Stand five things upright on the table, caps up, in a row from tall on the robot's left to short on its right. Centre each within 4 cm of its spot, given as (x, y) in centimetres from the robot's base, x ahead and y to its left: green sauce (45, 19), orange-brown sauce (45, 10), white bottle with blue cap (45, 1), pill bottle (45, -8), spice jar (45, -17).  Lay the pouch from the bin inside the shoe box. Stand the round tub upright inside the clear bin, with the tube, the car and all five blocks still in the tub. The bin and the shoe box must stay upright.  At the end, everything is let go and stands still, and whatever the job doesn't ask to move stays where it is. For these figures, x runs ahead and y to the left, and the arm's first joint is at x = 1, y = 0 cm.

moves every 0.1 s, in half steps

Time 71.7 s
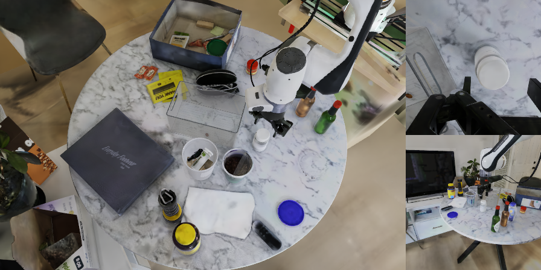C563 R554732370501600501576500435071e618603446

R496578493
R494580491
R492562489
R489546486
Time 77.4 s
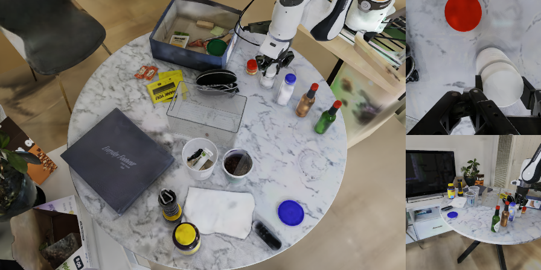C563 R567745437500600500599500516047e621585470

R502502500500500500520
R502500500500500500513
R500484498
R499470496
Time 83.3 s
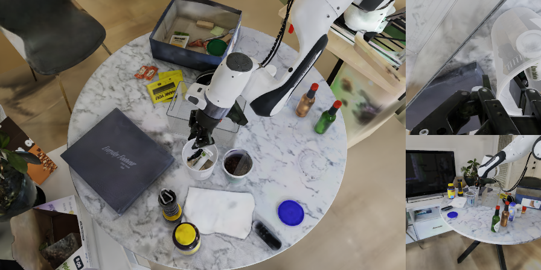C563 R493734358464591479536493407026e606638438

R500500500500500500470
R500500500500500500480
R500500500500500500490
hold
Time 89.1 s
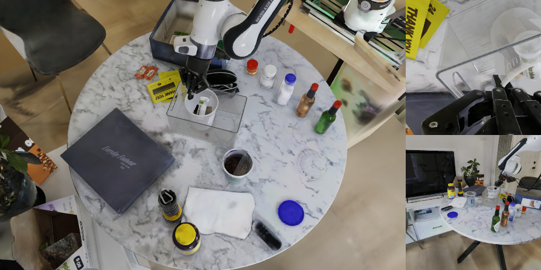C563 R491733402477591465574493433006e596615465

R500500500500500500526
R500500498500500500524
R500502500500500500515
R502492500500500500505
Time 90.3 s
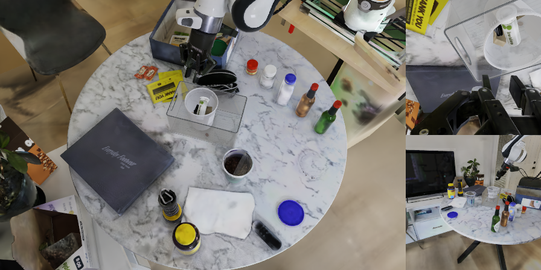C563 R493708404475590463575494434030e605600469

R594448548503500493500
R575468537503502493500
R555480529
R532490518
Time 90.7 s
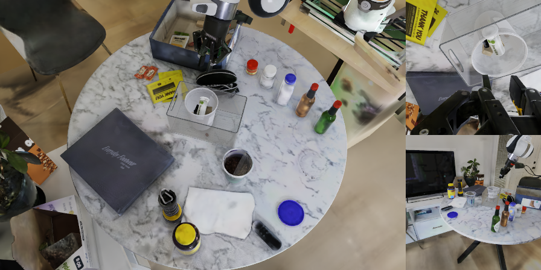C563 R504701410476591465575494434030e614589472

R516496509
R505498503
hold
R497498496
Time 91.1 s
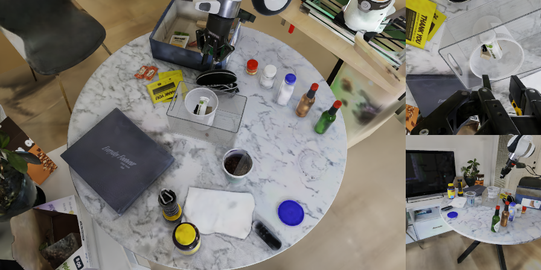C563 R506701411477591466575494434030e616588473

R497498496
R497498495
R497498495
R497498495
R497498496
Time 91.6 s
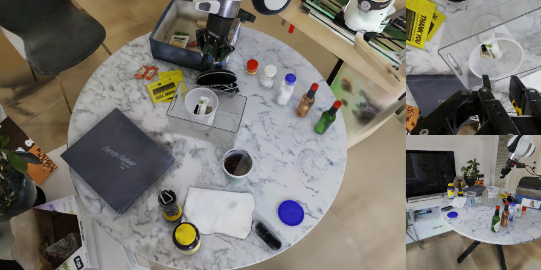C563 R506701411477591465574493433030e616588473

R495498497
R496498499
R496500499
hold
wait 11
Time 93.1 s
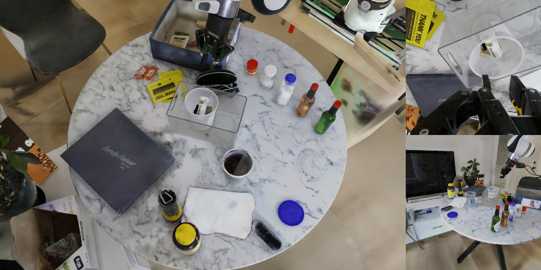C563 R506700411477591465574493433030e616588473

hold
hold
hold
hold
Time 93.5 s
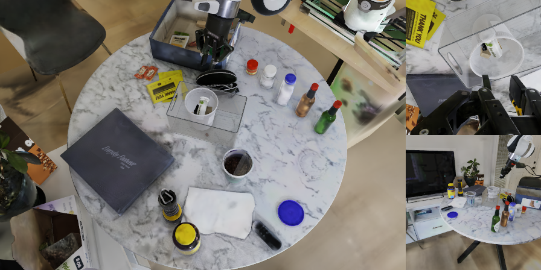C563 R506701411477591465574493433030e615588473

done
